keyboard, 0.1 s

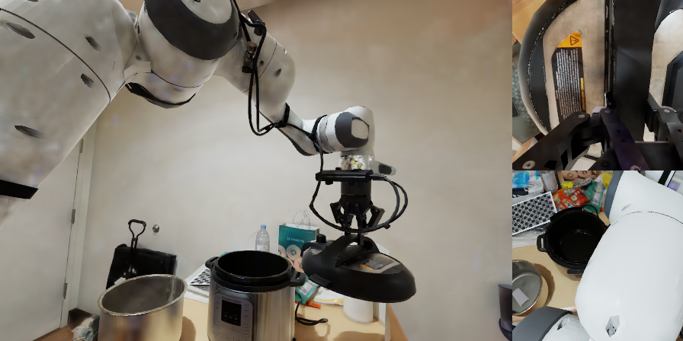R 266 128 560, -2 100 1, -61 -2 80, 30. Camera 487, 0 -8 100, 100 -4 0

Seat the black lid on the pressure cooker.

> a10 f1 w6 x30
